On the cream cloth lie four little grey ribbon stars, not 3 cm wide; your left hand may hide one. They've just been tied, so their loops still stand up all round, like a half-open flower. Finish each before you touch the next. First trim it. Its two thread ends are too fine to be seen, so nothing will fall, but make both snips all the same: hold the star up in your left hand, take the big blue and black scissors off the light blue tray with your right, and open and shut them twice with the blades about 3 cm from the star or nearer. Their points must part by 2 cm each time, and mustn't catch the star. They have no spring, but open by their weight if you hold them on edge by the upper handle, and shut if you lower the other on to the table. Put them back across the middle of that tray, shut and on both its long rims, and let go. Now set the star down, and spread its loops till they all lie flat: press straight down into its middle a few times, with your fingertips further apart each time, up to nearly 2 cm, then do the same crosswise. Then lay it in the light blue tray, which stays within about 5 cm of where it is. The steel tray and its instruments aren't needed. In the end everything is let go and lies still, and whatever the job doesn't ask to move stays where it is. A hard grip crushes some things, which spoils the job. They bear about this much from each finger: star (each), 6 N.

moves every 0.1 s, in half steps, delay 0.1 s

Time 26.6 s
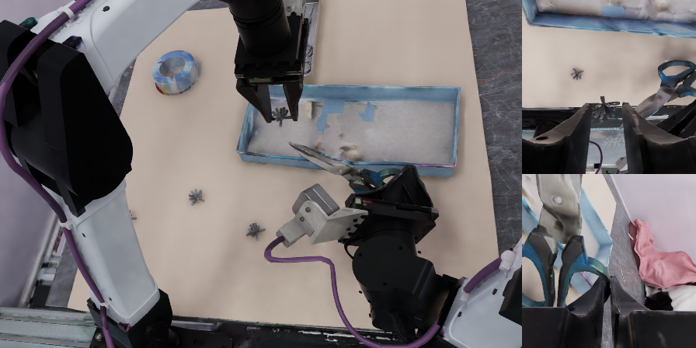C557 R510652338499508600553416507008 L474638356499600500599501486028

R498536502501514566493 L491502493
R499530504502508544493 L494500497
R499522504501506526493 L496500501
R501518504502504516493
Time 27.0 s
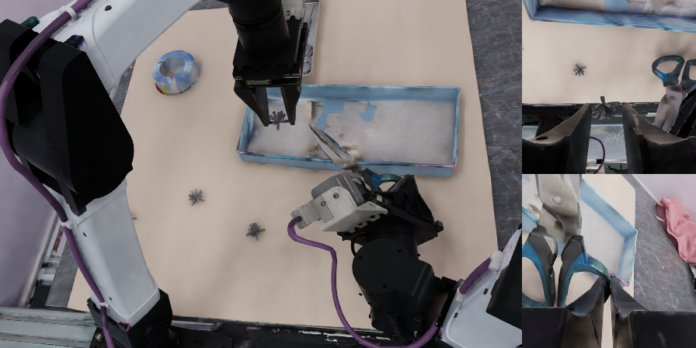C557 R509656338503508600576435503008 L473638355498600498599502485028

R501516504499502510493
R501514504499502508493
R501514504
R501514504
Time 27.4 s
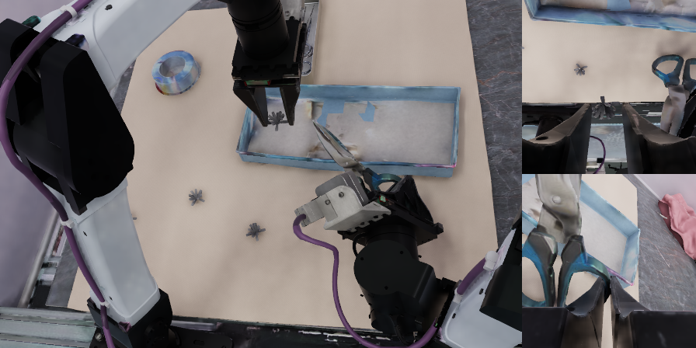C557 R509656338503507600579439502008 L473638355497600498599502485028

R501514504
R501514504
R501512504
R500512502
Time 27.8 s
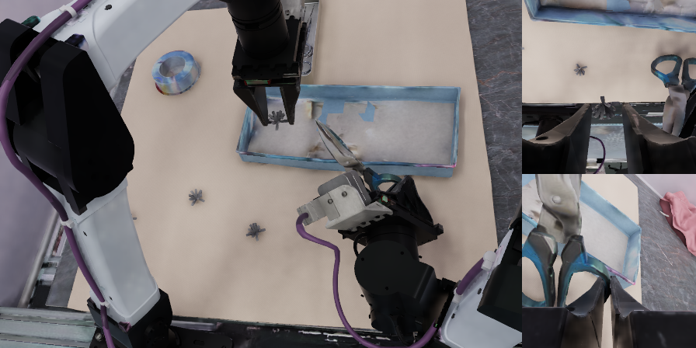C557 R509657338504507600581441501008 L473638355498600498599502485028

R498510502
R498510500497498494493
R498510500497498494493
R500510498497498492493
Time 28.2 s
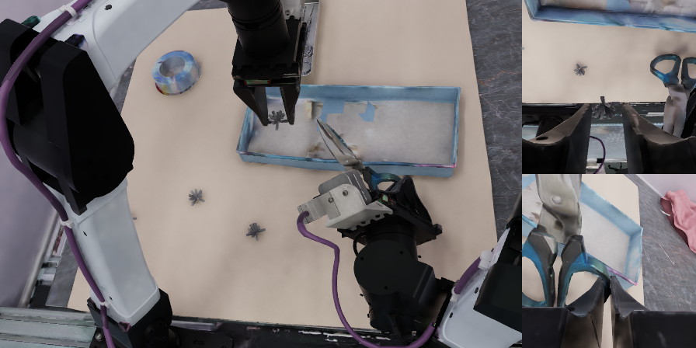C557 R509657338504506600582443500008 L473638355498600498599502485028

R502510498497498492493
R502508498497498492493
R504508498497498492493 L530498496
R504508498497498494493 L557496491
R504508498497498494493 L583494487
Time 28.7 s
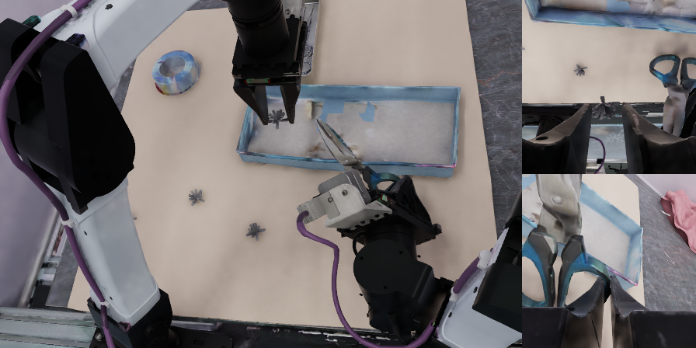C557 R509657338504506600582443500008 L473638356498600498599502485028

R502508498497498494493 L594494476
R502508498497498494493 L575496474
R502508498497498494493 L553496477496492501500
R502508498497498494493 L526498483496492502500
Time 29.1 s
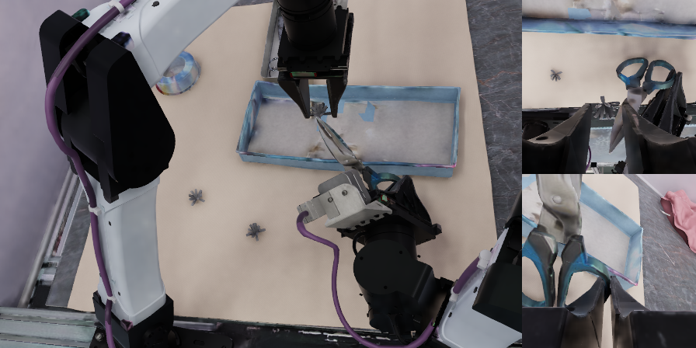C557 R509657338504506600582443500008 L487637355499600500598501482028

R502508498497498494493 L510496487496492501500
R506502497498500484493 L503498490496494501500
R510496499501500474493 L501500490
R516486498501502462493 L503500490
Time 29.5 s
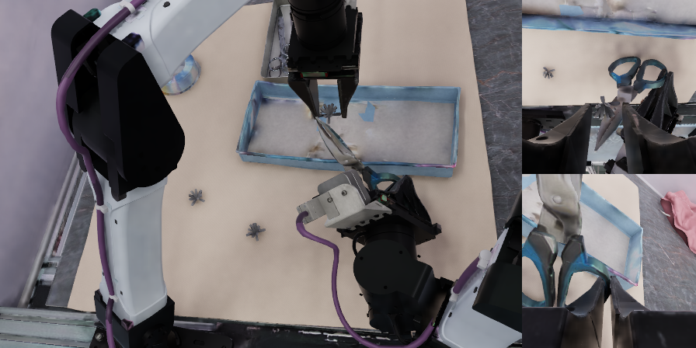C557 R509657338503506600581441501008 L490637354498600500599502485028

R524478499504504451493 L503500490
R530472496503508443493 L503500492
R534466496504510441493 L501500492
R534464496505512447493 L501500494
